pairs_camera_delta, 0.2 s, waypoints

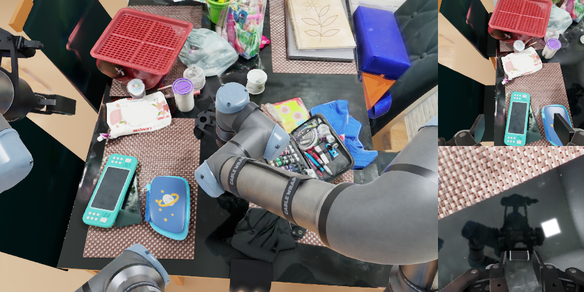R 29 39 1067, 0 48 88, 41 -80 44, 37. L -331 -72 689, 4 3 100, 100 6 -4, 88. Camera 978, 0 -48 -88

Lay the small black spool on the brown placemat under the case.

R: position x=+1 y=+5 z=+9 rotation rx=+0.1 ry=+0.0 rz=-0.1 grip=+1
